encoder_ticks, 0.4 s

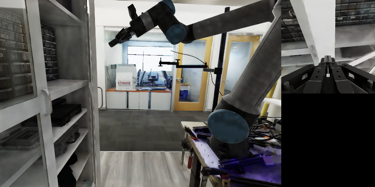R joints -219 -108 118 -148 -55 -23, 541 -83 456, 84 5 -54, 3 -100 -5, 1. Camera 388 574 366, 3 -98 -21, -100 -4 3
-442,820,3385,360,1417,1790,1

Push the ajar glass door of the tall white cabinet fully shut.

-465,889,3365,242,1517,1753,0
